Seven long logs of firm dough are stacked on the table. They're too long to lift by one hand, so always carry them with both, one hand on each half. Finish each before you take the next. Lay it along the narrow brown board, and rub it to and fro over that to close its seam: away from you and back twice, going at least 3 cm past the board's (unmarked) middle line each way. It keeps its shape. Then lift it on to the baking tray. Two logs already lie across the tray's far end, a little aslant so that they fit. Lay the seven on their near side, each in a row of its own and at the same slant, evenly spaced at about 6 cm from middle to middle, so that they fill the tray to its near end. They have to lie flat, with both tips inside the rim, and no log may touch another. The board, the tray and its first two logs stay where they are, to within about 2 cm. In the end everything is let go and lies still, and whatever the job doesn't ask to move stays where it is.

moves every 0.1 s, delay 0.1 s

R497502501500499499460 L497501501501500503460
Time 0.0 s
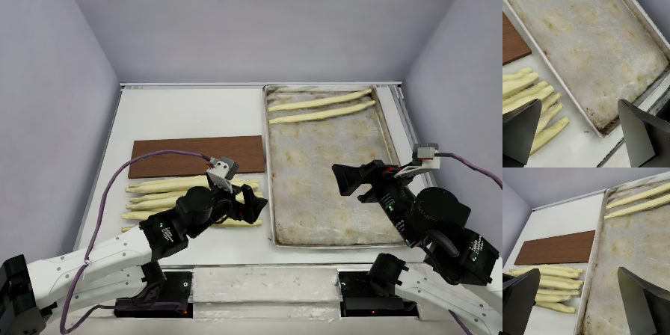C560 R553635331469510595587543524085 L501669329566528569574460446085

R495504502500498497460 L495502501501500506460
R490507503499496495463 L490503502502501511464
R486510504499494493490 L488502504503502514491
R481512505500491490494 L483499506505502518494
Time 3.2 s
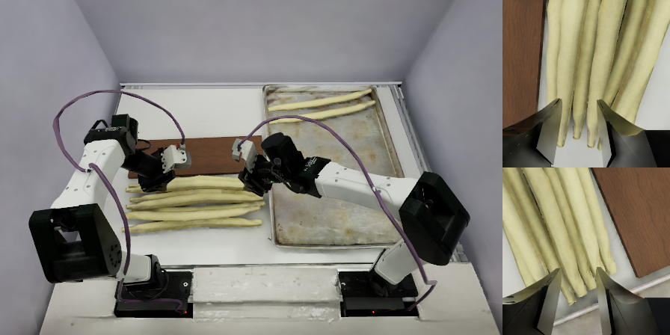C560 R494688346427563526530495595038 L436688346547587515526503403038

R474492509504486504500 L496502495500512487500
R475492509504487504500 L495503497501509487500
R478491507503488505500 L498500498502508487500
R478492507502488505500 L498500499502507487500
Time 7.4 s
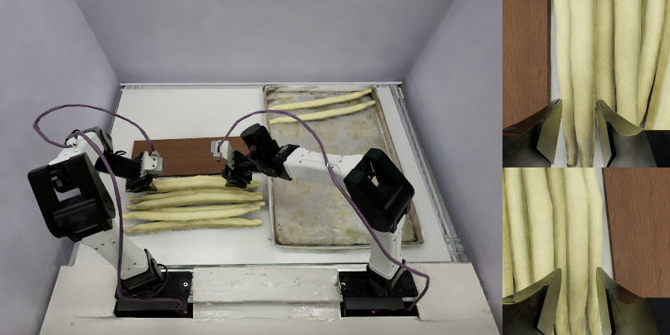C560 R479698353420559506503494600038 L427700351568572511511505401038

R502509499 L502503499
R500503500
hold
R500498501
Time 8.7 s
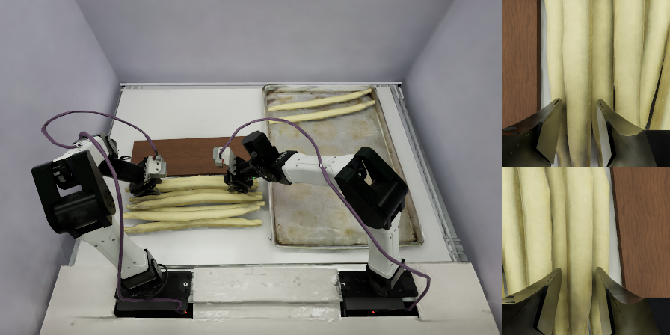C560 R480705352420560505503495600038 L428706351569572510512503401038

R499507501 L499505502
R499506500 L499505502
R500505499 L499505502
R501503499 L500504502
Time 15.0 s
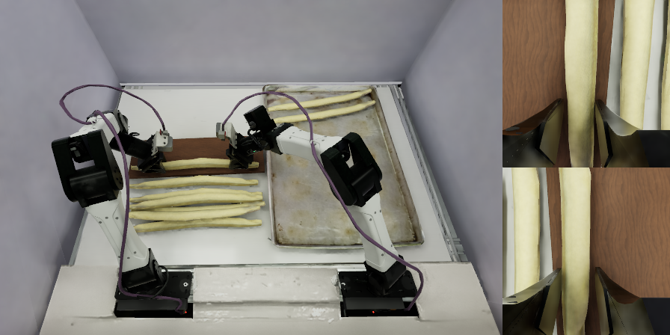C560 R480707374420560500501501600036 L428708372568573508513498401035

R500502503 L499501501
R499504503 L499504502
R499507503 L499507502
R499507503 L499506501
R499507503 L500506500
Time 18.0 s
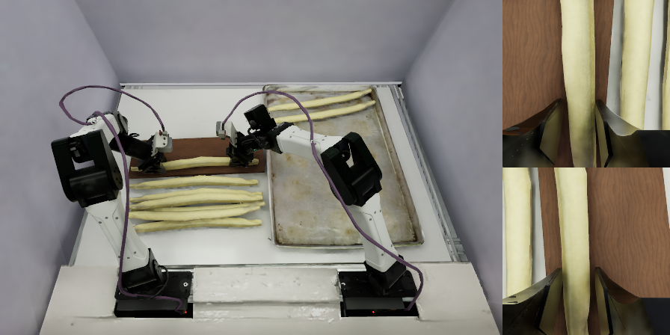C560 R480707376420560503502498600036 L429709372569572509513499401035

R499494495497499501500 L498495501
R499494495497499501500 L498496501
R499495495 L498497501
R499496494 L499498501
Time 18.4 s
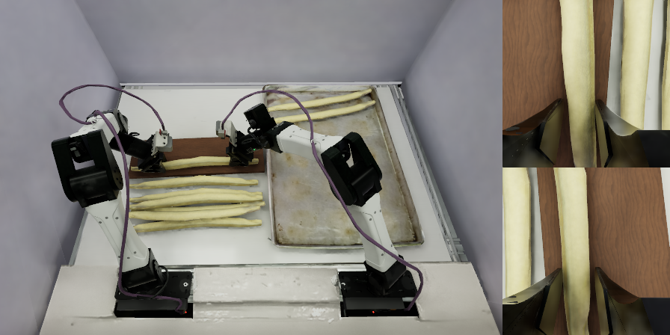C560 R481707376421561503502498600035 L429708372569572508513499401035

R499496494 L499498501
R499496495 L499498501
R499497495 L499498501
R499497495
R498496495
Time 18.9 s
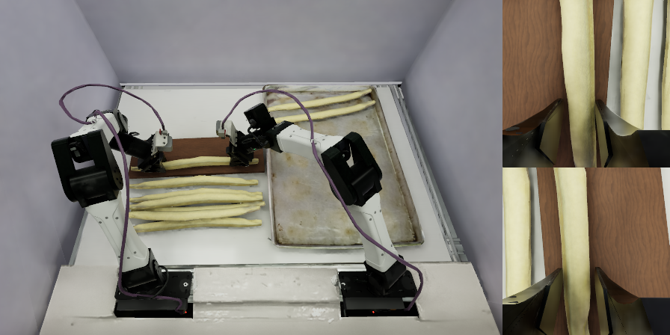C560 R481707376421561503502498600035 L428708372569572508513499401035

R498496495
R498497496
R499498497
R499501498
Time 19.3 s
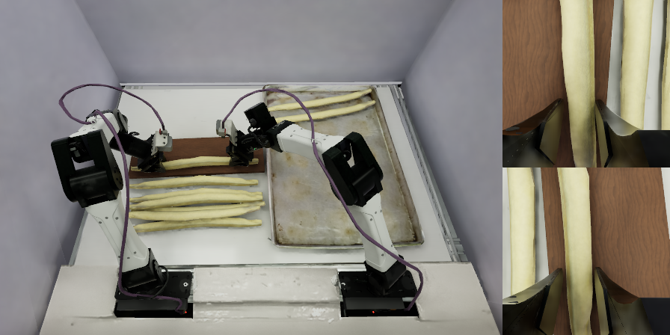C560 R481705376420560502502499600035 L428708372569572508513499401035

R500502498
R500503499
R500503499
R500503499
R500503499
R500503499
R500503500
R501503500
R501506500 L500501500
R501509500
R500512500
R500512500
R500509499
R500506500
R501506500
R501506500
R501506500
R500506499
R500506499
R500506499
R501506500
R501506500
R501506500
R501506500
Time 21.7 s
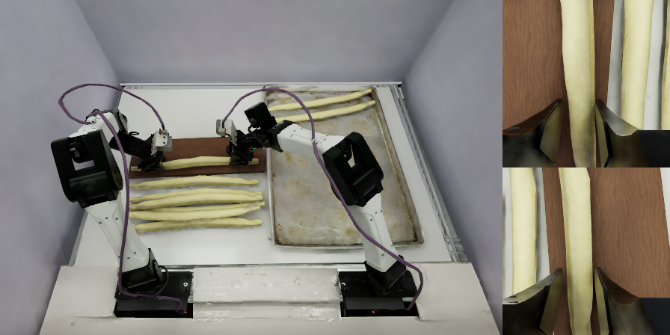C560 R480705376420560502502499600035 L428707372568572509513500401035

R501505500
R500505500
R500504499
R501505499
R501505500
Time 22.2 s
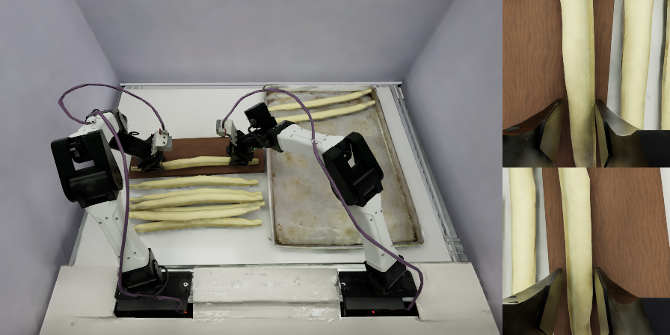C560 R480705376420559502502499600035 L428707372568572509513500401035

R501504500
R500503500
R500503500
R500503500
R500503500
hold
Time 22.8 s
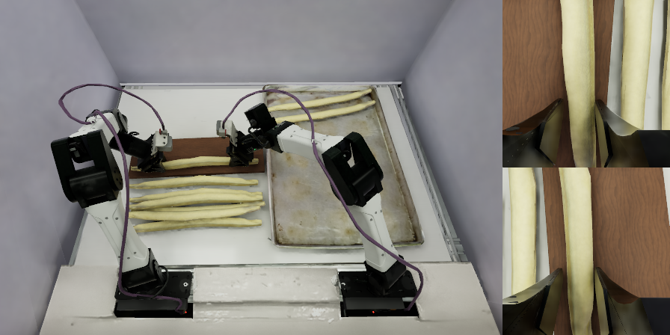C560 R480706375420560502502500600035 L428708372568572509513500401035

hold
hold
hold
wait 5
R500499501501500500477 L500500500500500500478
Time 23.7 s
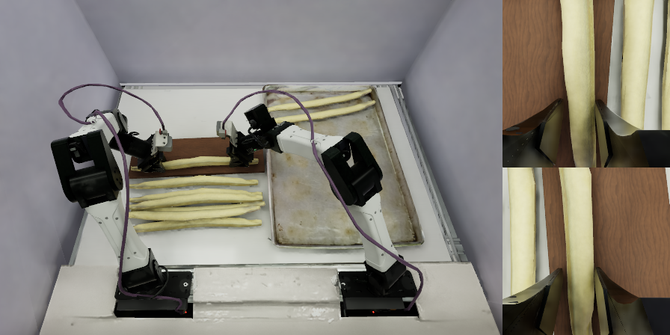C560 R481707375420560501502500600035 L428708372568572509513500401035

R500499501501500500477 L500500500500500500478
R500499500500500500483 L500500501500500500484
R500499500500500500485 L500500502501500500486
R500499500500500500485 L500500502501500500486
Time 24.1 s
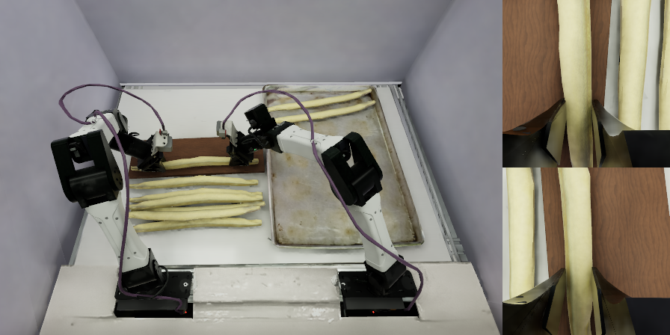C560 R481707376420560502502500600028 L428708371569572508513499401028

R500499500500500500485 L500500502500500500486
R500503500 L500503502
R500506500 L499506502
R500506504 L499506506
R500506507 L499506509
R499506509 L499506512
R498505511 L499506515
R498505514 L499506518501500500490
R498505516 L499506520
R499506514 L500506518
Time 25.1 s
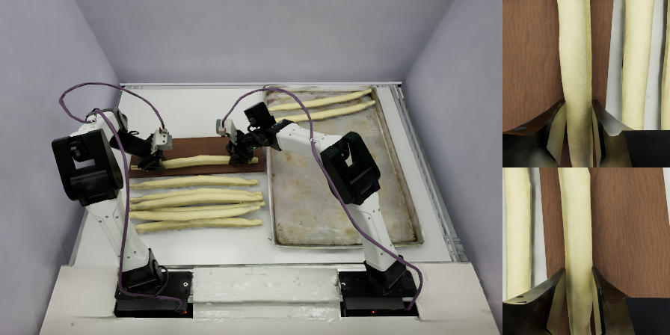C560 R480707377420560501501501600028 L428708373569572507513497401028

R500506511 L500506516
R501506508 L501506513
R501506507 L501506512
R501506507 L501506512
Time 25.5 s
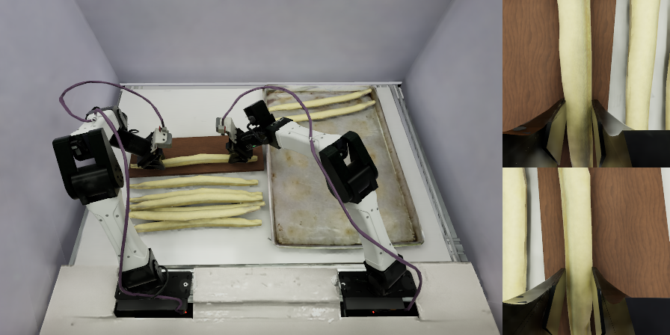C560 R480707378420560500501501600028 L428708374569572507514497401028

R501506508 L501506512
R501505507 L501506512
R501505506 L501506511503500500490
R501506505 L501506509503500500490
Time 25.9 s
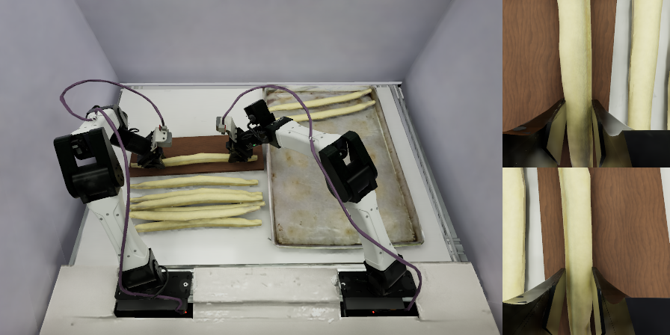C560 R480707379419559500501502600028 L428708375569572507513496401028

R501506504503500499490 L501505508503500500490
R501505504503500499490 L501505508503500500490
R501505504503500499490 L501505508504500500490
R501505504503500499490 L501505508504500500490
R501505504 L501505508504500500490
R500505504 L501505508504500500490
R500505503 L501505508504500500490
R500505504 L501505508504500500490
R501505504 L501505508504500500490
R501505504 L501505508504500500490
R500505503 L501505508504500500490
R500508503 L501508508504500500490
R501512504 L501510508504500500490
R500505517503500499490 L500504522504500501490
R499497530503500499490 L500498535504500501490
R499493536504500499490 L499495542505500501490
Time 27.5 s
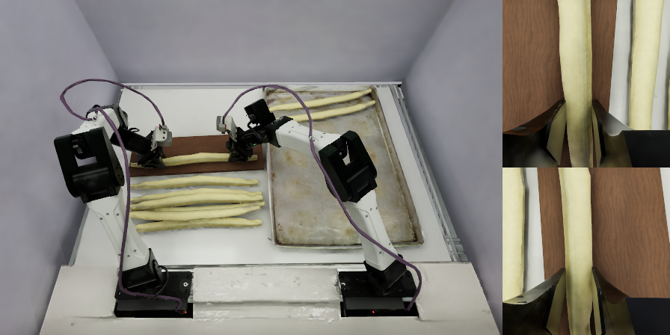C560 R479706381419559500501502600028 L427708376568573507514496401028

R500493539504501498490 L500494544504501500490
R501492535 L501493538501500499490
R501492525 L501494527
R502492513497499498490 L502495514497499498490
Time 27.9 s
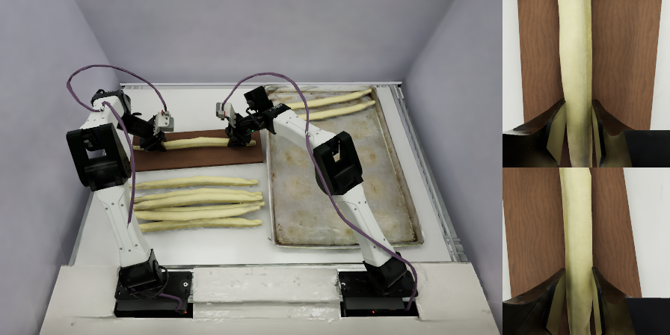C560 R478707397419558506502494600028 L426708394567574512512506401028

R504502496494499498490 L504502495494499497490
R504512491494499498490 L504508490494499497490
R504508488495499498490 L504506488494499497490
R504504486495499498490 L504504486494499497490
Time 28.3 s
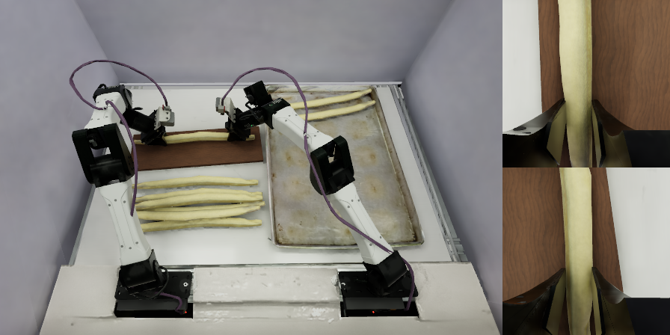C560 R478707401419558506502493600027 L426708398566574513512506401027

R504502475494500498490 L505501475494499497490
R505500464494500498490 L506497463494499497490
R506500450493500497490 L506497449493499497490
R509500440490500496490 L507498436490499497490
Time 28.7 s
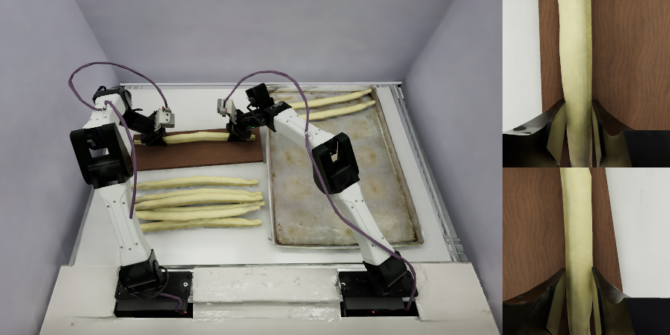C560 R478707400417555508502488599027 L426708397566573516512510401027

R507500431487501495490 L505498428488499497490
R505497426486500495490 L505496422486499498490
R503495424485500495490 L503494420485499498490
R502494433486500496490 L501494429486499498490
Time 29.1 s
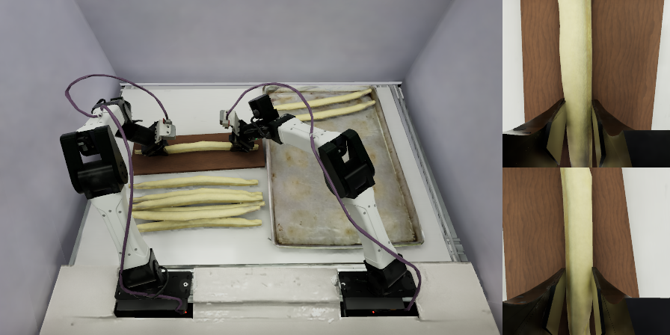C560 R481707389418556509502487599028 L429708386567572517512512401028

R501494443487501496490 L500494440487499498490
R500495457488501497490 L500494453488499499490
R500495464489501497490 L500495460489499499490
R500503467489500497490 L499502463489499499490
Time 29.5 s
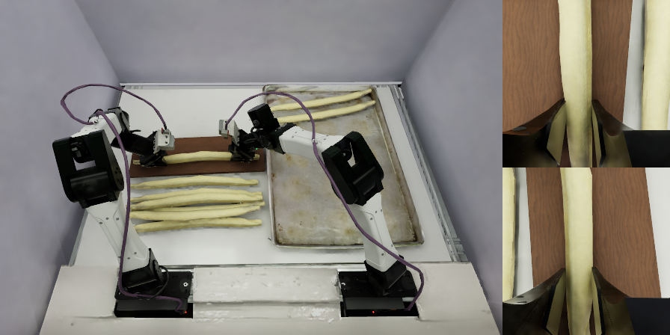C560 R481707380419558508502490599027 L429708377568572515512510401027

R500512468488500497490 L500509464488499499490
R500508470488500497490 L499507466488499499490
R500504473487500497490 L499504469487499498490
R499499484488500497490 L499500480487499499490
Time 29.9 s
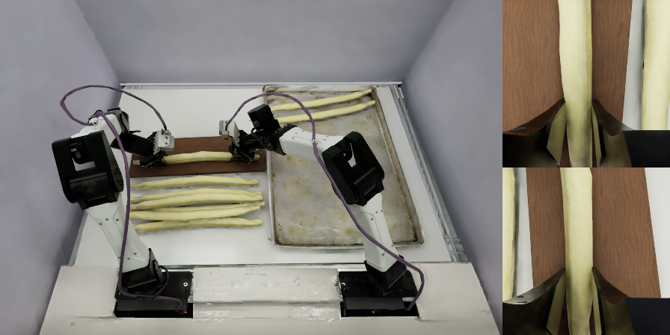C560 R481707380418557508502489599027 L429708377568572516512511401027

R499495495488500497490 L498497491488499499490
R498494509488500497490 L497496506488499499490
R497494522491500498490 L495496518491498499490
R497494529494500499490 L497496526493498499490
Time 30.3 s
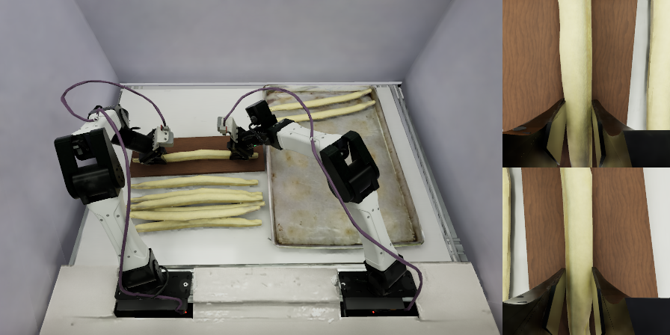C560 R480707383419559506502493600027 L428708380568572513512506401027

R498493531495499499490 L499495529494498499490
R500491530495500499490 L501493529494498499490
R501491521495500499490 L502494520494499499490
R503492509494500498490 L503495507492499498490
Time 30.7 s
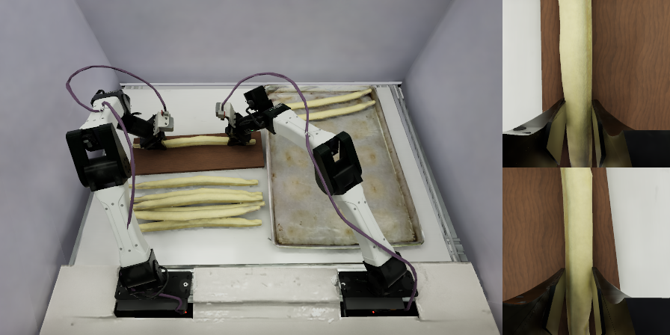C560 R478707398419558506502491600028 L426708395567573514512509401028

R503501495493499498490 L503502492491498498490
R502512490493499498490 L503508486491498498490
R502507486493499499490 L503506483492498498490
R502504485493499499490 L503504481492498498490
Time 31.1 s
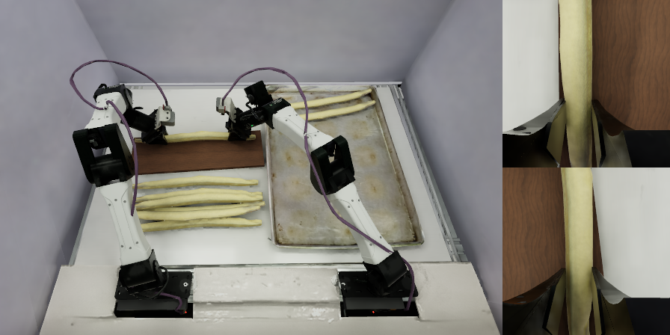C560 R478707402419558506502492600027 L426708399567573514512508401027

R503501474493499499490 L504501471492498498490
R503499464493500498490 L504497460492498498490
R504499450492500498490 L505498446490498498490
R507499439489500497490 L505498434488499497490
R506499430487501496490 L504498424486499497490
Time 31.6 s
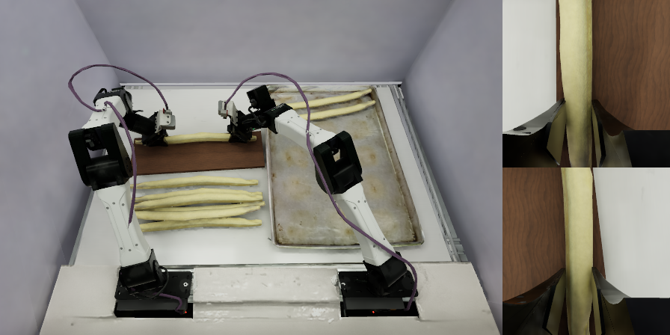C560 R479707399418556509502487599027 L427708396567572518512513402027

R504497426486500496490 L504496419485499498490
R502494427486500496490 L502494420484499498490
R501494439486500496490 L500493432485499498490
R500494449487500497490 L500493443486499499490
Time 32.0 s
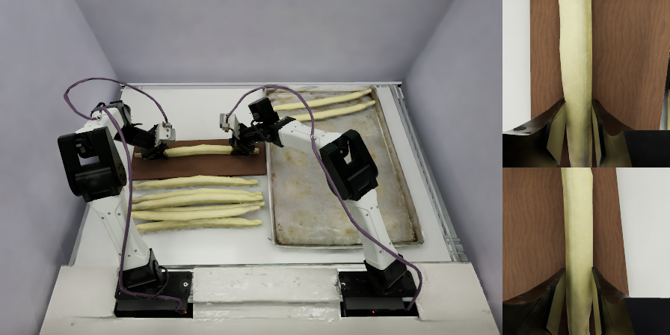C560 R481707385418557508502489599027 L429708383568572516512511401028

R500493455488500497490 L499494450487498499490
R500494458488500498490 L500494452487498499490
R500495459487500497490 L500496453486498499490
R500502463487500497490 L499502457486498498490
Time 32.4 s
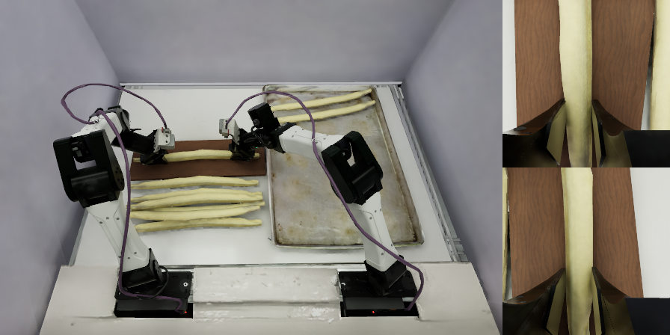C560 R481707381418557508502488599027 L429708379568572517511512401027

R500507465487500497490 L499506459486499498490
R500511465486500497490 L500510459485499498490
R500508467486500497490 L499507462485499499490
R499505468486500497490 L499505463485499499490
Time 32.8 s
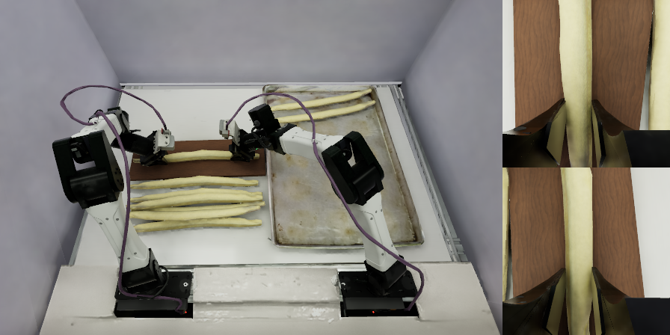C560 R481707381418557509502487599027 L429708379568571517512513402027

R499503470486500497490 L499504464485499499490
R499499471486500497490 L499501466485499499490
R499495472486500497490 L499497467485499499490
R499495472486500497490 L499497467485499499490
R499495472486500497490 L499498467485499499490
R499495473487500497490 L499498468485499499490
R499495474487500497490 L499498469486499499490
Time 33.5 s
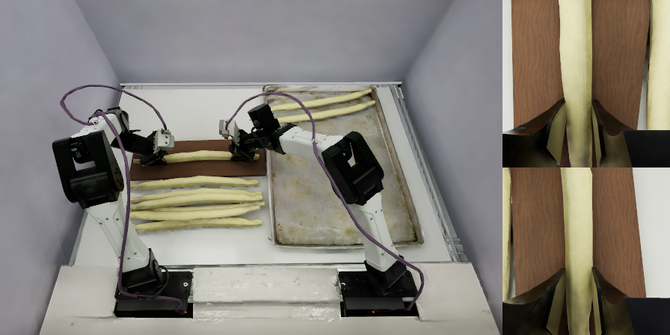C560 R481707381418557508502489599027 L429708378568572516512512401027

R500495475488500497490 L499498470486499499490
R500495477489500497490 L499498471487499499490
R500495479490500498490 L499498472488499499490
R500495483492500499490 L500498476489499499490
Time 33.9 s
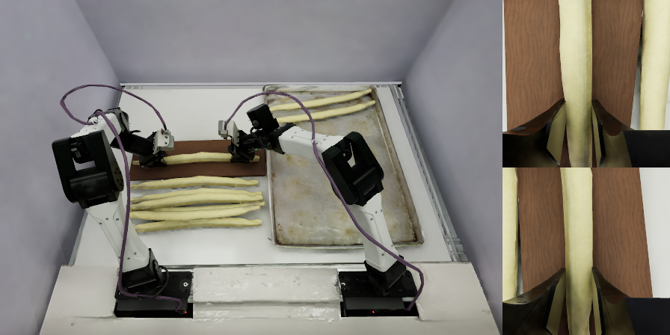C560 R481707378419559506502493600027 L429708376568572514511508401027

R500496487494500500490 L500498481492499499490
R501496491496500500490 L500498485494499499490
R501497496 L500498490496499499490
R501497500 L501498494
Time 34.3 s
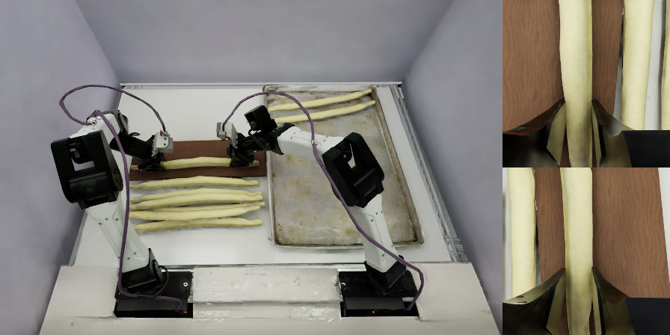C560 R481707374421561502502500600027 L429708371568573508512500401027

R501497504 L501498499
R501497505 L501498500
R501497505 L501498501
R501497506 L501498501
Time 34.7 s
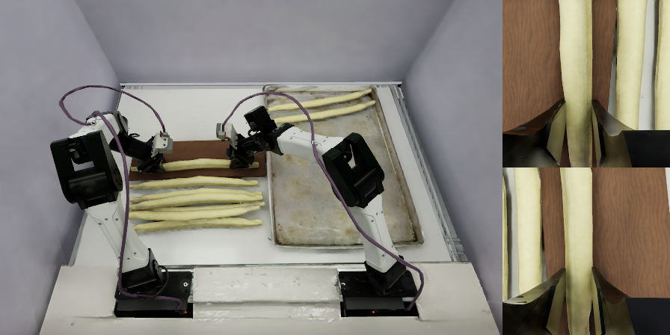C560 R481707373421561501502502600027 L429708370568573507512499401027

R501497506503500501490 L501498502
R500497507503500501490 L501498502
R500497507503500501490 L500498503
R500497507503500501490 L500498503
R500497507503500501490 L500498503
R499497506503500501490 L500498503
R499497505503500501490 L500498503
R498497504503499501490 L500498503
R498486504503499501505 L501488503501499500505
R498474504503499501500 L500479503
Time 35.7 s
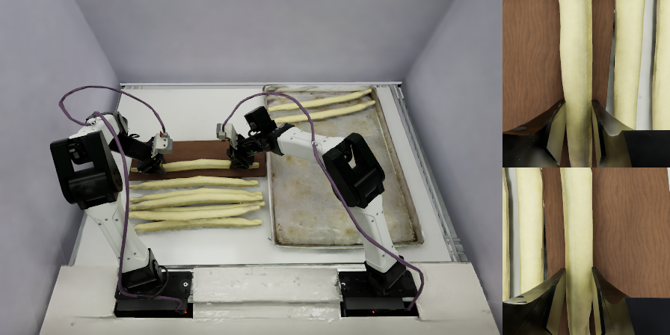C560 R481707372421561500502502600027 L429708369568573507512498401027

R498459504 L501465502
R498445503 L501453502
R506441506503500499500 L509448505502500499500
R515442507503499498500 L517449506
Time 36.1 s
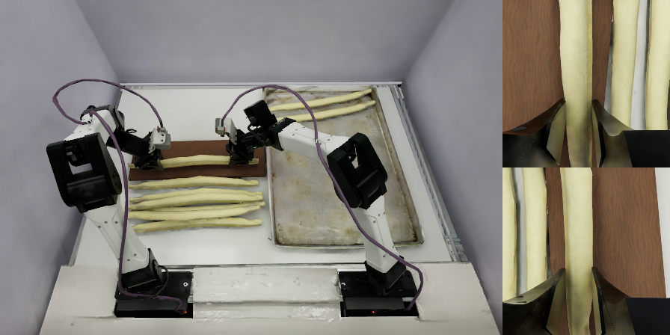C560 R481699373420560501501501600028 L428700370568573509513500401028

R529458510503499494500 L531464509502499498500
R541473514503499492500 L543477513
R546486515502499490500 L548487514502499498500
R549494517503499489500 L550494516502499498500
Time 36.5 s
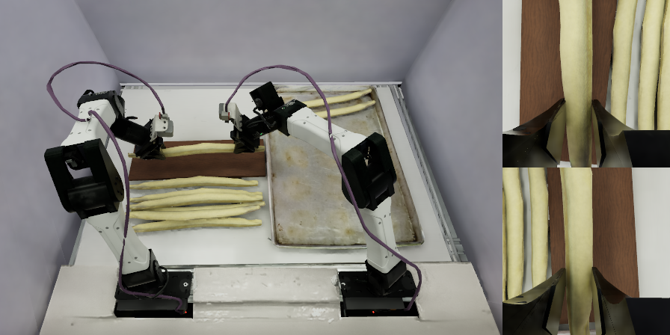C560 R487687376422563501500498600028 L435688372567573512514503401028

R549498518504499489500 L550497516503498497500
R549500518505499488500 L550498517504498497500
R550500520506499488500 L551497518505498497500
R551500522507499487500 L552495520506498497500
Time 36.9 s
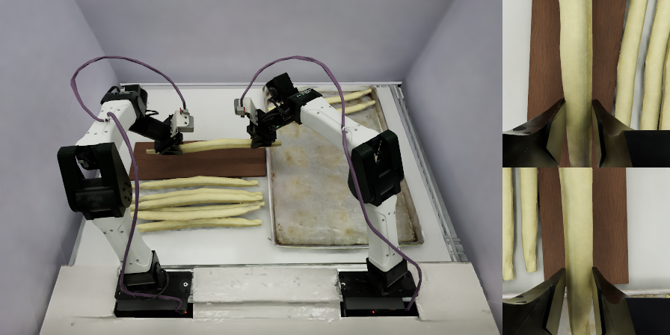C560 R500687380427569500499498600028 L448688376568572513516503401028

R550500523508499487500 L551494521506498498500
R551502524508499486500 L552494521506498498500
R551505524508499486500 L552495520506498498500
R551506524508499486500 L552496520506498498500
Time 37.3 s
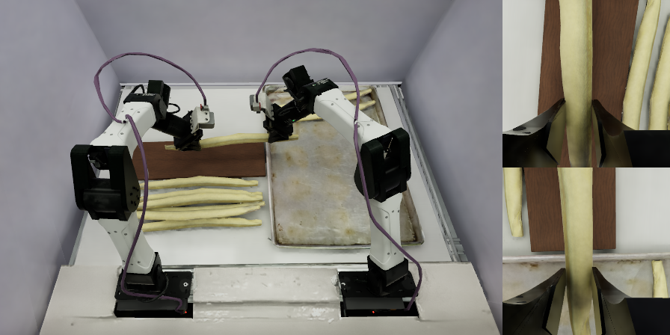C560 R514685385433574503498494600028 L462687380568571517517507402028

R551508525508498486500 L552497520506498498500
R552510525507498485500 L553497521506498498500
R552511526507499485500 L553498522506498498500
R553515528507499484500 L554500523505498498500
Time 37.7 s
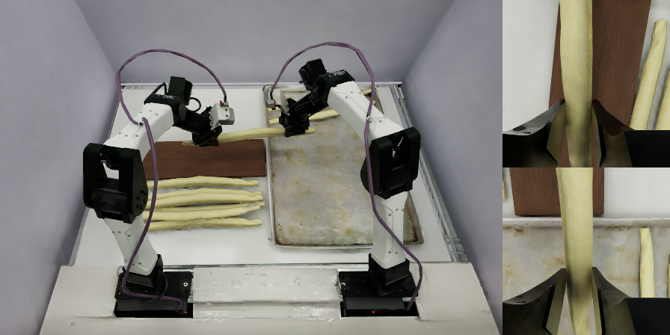C560 R527683389439579506497490599028 L475685384568570521519511402028

R554519530507499484500 L554502525505498499500
R555521531506499484500 L555502526505498498500
R555520531507499484500 L555502526506498498500
R556520531507499484500 L556500526506498498500
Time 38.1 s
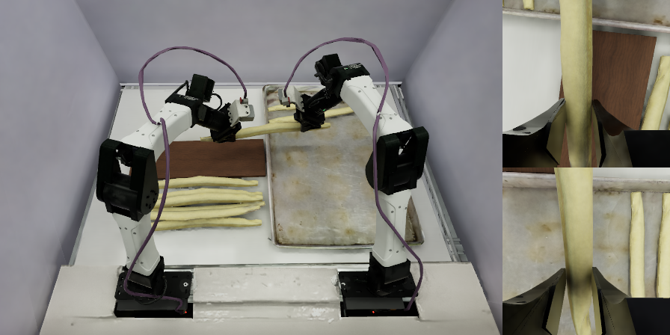C560 R539683394445583509496487599028 L487685387568569524520514403028

R556519531507499484500 L556498526507498498500
R557518533507499484500 L557497526507498498500
R558518533507499484500 L557497526507498498500
R558519532507499484500 L557497525507498498500
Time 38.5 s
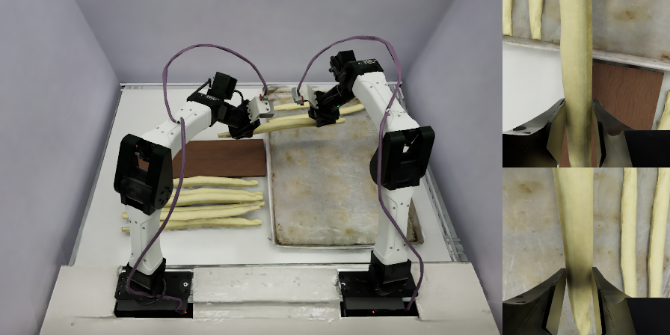C560 R553684400453587513494482598028 L502686392568568527521517404028

R559520531507499483500 L559497524508498497500
R560520531506499483500 L559498523508498497500
R559520531506499483500 L558498523508498497500
R560520532506500483500 L559498524509498497500
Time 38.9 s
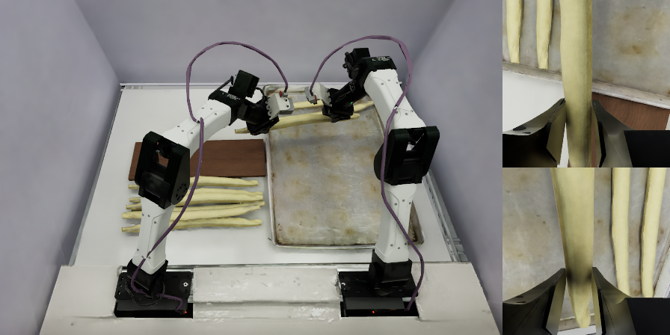C560 R565685404460590517493479597028 L514686396567568530523519405028

R561521530506500484500 L559499523509499497500
R560522528505500484500 L558500520509499497500
R556525527505501485500 L554506519508499498500
R551527525504501486500 L548511518508499498500
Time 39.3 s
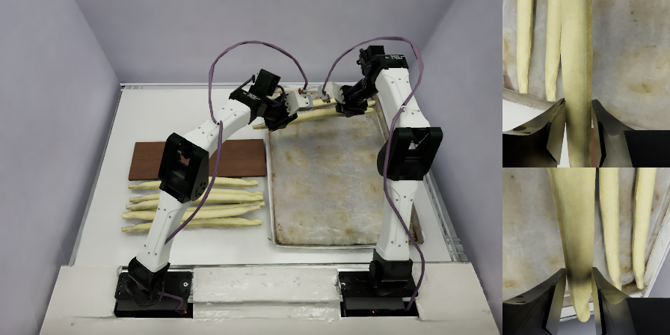C560 R581686412469592523491473596028 L529688403567566534524524406028

R544528523503501487500 L542513516508499498500
R535525522503500489500 L533511514508499499500
R527523520503500491500 L524511513508499499500
R522521518503500492500 L519510512508500499500
